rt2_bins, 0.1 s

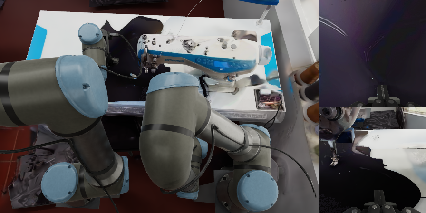R 406 -18 17, 93 0 -36, -1 -100 -1, 0. L 523 257 17, 20 1 -98, 0 -100 -1, 0. Camera -30 8 967, 36 0 -93, 4 -100 2

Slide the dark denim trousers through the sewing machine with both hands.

0 132 128 128 128 128 128 254 132 128 128 128 128 128 255
